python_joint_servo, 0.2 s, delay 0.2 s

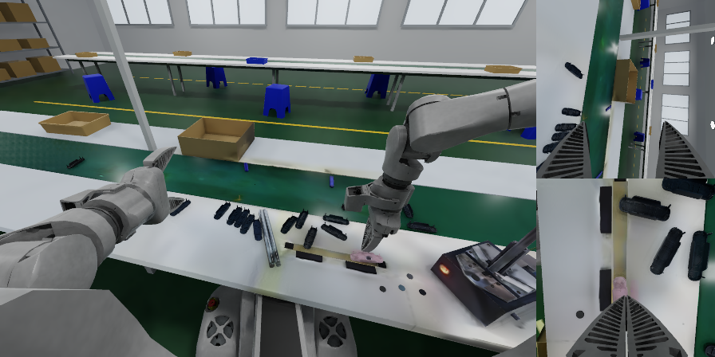R joints 28 -58 -133 -121 51 -57 33, 155 -256 42, -1 1 -100, 98 -20 -1, 0. L joints 127 -10 -8 -168 -97 10 55, 186 251 277, 94 0 -33, 33 3 94, 119. Base. Camera -236 26 577, 81 1 -59, 1 -100 0
right.servo_j([0.485, -1.007, -2.326, -2.114, 0.888, -1.003, 0.579])
right.gripper.move(0.000)
left.servo_j([2.209, -0.181, -0.141, -2.929, -1.685, 0.179, 0.960])
left.gripper.move(0.119)
base.move(0.000, 0.000, 0.000)

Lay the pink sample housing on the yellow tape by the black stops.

right.servo_j([0.486, -1.008, -2.329, -2.114, 0.883, -1.003, 0.585])
base.move(0.000, 0.000, 0.001)
